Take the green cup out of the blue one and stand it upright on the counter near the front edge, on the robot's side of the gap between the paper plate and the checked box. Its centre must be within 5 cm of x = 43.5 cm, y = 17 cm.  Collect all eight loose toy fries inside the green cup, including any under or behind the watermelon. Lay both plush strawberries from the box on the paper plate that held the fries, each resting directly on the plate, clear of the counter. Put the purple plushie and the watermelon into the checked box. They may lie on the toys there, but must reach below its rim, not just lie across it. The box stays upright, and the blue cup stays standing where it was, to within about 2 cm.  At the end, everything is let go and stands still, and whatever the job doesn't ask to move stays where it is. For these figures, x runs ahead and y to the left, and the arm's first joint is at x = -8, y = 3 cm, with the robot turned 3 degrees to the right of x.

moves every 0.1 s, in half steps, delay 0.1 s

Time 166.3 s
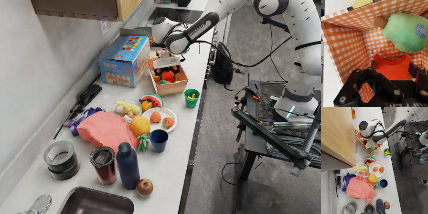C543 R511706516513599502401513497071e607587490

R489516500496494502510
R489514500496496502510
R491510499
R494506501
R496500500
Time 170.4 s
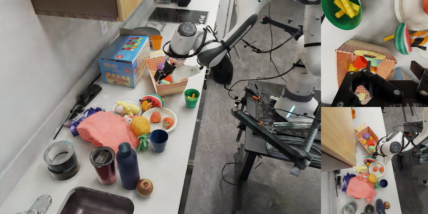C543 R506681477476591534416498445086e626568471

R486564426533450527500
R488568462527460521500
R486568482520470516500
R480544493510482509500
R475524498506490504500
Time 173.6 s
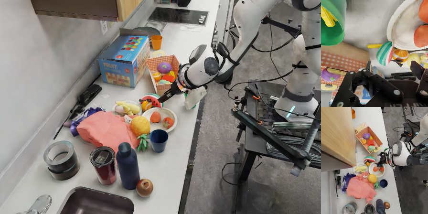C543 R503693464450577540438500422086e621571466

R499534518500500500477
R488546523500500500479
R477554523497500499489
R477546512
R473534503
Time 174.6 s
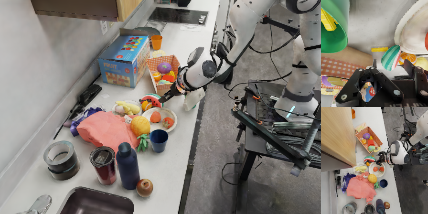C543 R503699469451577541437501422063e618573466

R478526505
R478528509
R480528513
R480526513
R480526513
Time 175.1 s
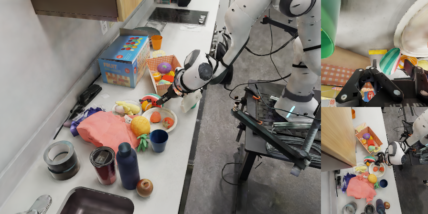C543 R500703470451577540437500422063e614577467

R481524510
R481524510
R485516506
R490508502
R494502501501498502460
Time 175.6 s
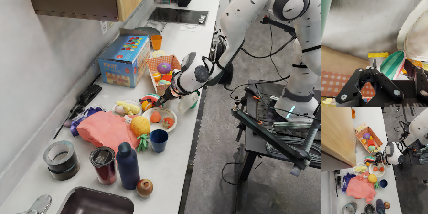C543 R497707472451577540437500422063e610580468

R496498500501498502460
R498498501500500500460
R500500500500500500460
R502500499500500500460
R502500499500500500461
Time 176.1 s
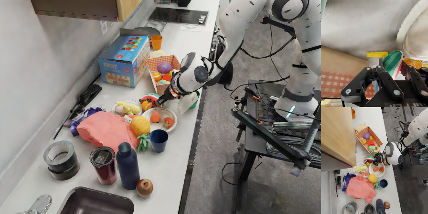C543 R496707472450577540438500422040e610580468

R502500499500500500461
R502500499500500500461
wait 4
R506496498
R508492494
R509492496
R509492496
R508492499
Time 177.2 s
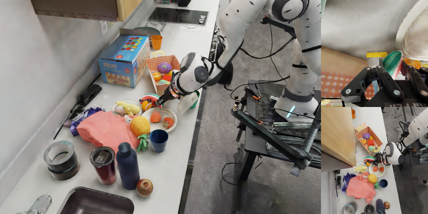C543 R496707472450577540438500422040e610580468

R508492499
R509492501
R509492501
R509492501
R509492501
R507492501
R503494501
hold
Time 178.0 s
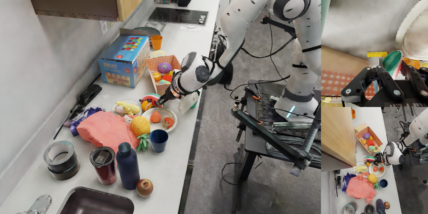C543 R497706471450577540438500421040e611579467

hold
hold
hold
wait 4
R505484496
R509466492
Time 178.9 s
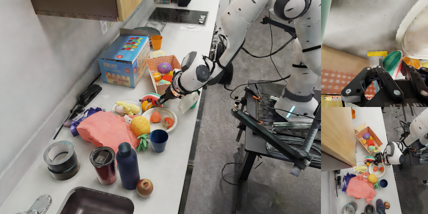C543 R497706471450577540438500422040e612578467

R519428483
R528394475
R538372471503498497490
R545364472502498495490
R550376505498498490490
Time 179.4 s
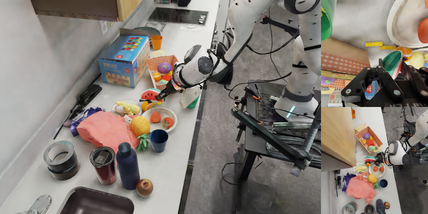C543 R499693467450577539437498423040e619573467

R551394539494498485490
R552416595490496482490
R552432637490496481490
R550450662488494481490
R546464668487494484490
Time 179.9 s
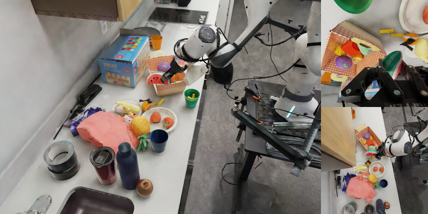C543 R507675480459584535435501424040e633564470

R537496654484494483490
R531522639484492483490
R514558598484492483490
R500584565485492485490
R486586532489494489490
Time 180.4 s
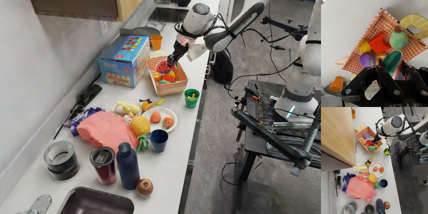C543 R516676508471592526436501424039e637563476

R473574514491494495490
R472548505496494500490
R477528503
R478510505
R479502507
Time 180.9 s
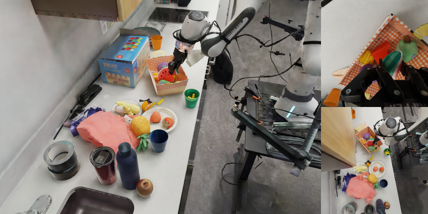C543 R517687509475595521436501423039e631566479

R480500509
R480500509
R482500508
R483500507
R485514506
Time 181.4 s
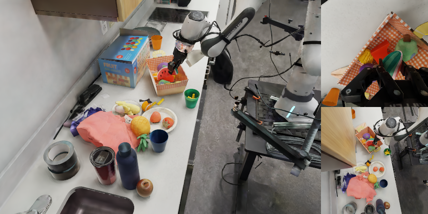C543 R516687510474594521437500422039e631566480

R488528503
R494538501
R496544500
R496530502
R497516503
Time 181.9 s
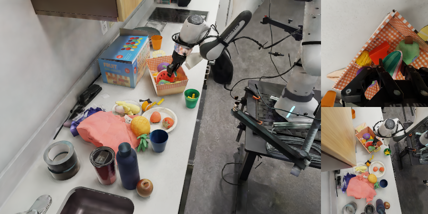C543 R515692510473594520439499421039e628568481

R500508504502504499523
R502504504502504499523
R502504504502504499523
R502504504502504499516
R502500504502502499508
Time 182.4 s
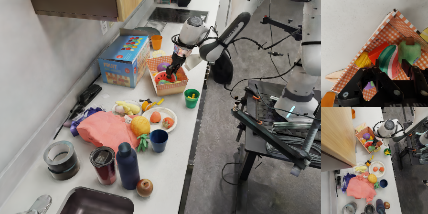C543 R514694510473594520438499421058e627569481

hold
hold
hold
hold
hold
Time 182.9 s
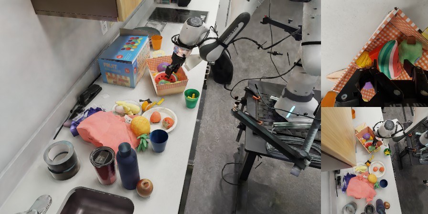C543 R514694511473594521438499422062e626569482

hold
hold
hold
hold
hold
hold
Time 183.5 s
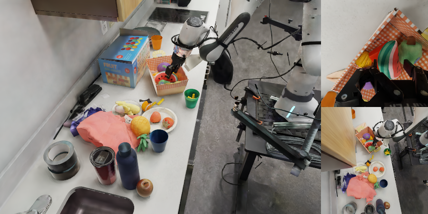C543 R514694510474594521438500422062e627569481

R507480495
R512464493
R513450486502478495500
R514444477502456488500
R511442445499428483500
R508444423499410478500
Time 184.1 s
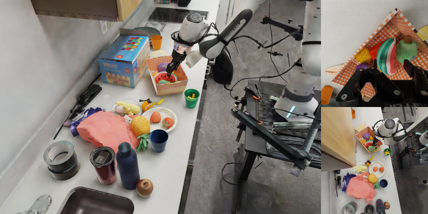C543 R515688509475595519448503415062e629567480

R500452402499400477500
R493460392501394476500
R477466397501392476495
R465470404499392477495
R444474420498392475494
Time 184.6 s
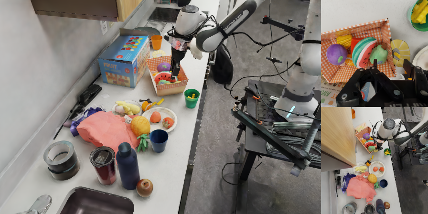C543 R514680490483598508510510401059e632565478

R426480429496392476500
R417498444493394475500
R418514457493396475500
R421550468507422466500
R423580472525448461500
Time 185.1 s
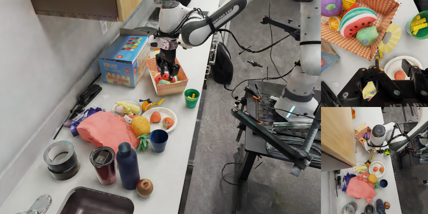C543 R506675478498600504570504428055e621572479

R434608472534472462495
R441626473535486465495
R452614484527496476495
R461594495519500483500
R468556503509500492500
